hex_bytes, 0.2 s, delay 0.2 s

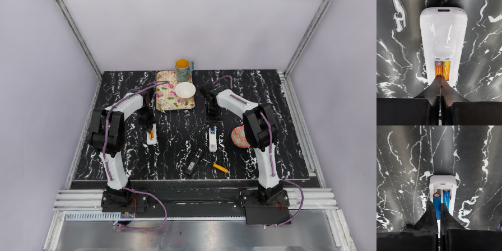R 106 915 533, 0 99 15, 100 0 -3, 9. L -210 912 506, -1 100 8, 99 0 12, 0. Camera 958, -1 86 50, 100 1 0

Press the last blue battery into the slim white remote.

7FE804804800800800FFF7DD7EF84880F7E3801FFF
